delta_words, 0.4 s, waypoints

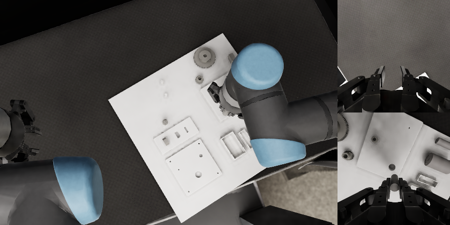R 148 745 166, 2 100 -2, 82 -3 -57, 15. L -273 609 69, 0 100 0, 6 0 100, 28. Camera 833, 0 98 21, 100 0 0

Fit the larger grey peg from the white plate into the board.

R left 38 up 60 near 80 tipnear 4 tipright 6 close 15 L right 0 tipaway 0 open 1
